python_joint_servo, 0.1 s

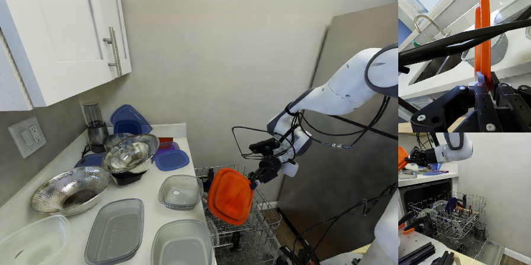R joints 6 7 -10 -142 60 82 65, 305 220 127, -46 88 -15, 73 27 -63, 11. Camera -89 531 551, 87 -25 -42, -27 -96 1
arm.servo_j([0.109, 0.128, -0.170, -2.477, 1.043, 1.425, 1.143])
arm.gripper.move(0.011)

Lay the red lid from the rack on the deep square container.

arm.servo_j([0.176, 0.026, -0.112, -2.719, 1.316, 1.497, 1.499])
arm.gripper.move(0.001)
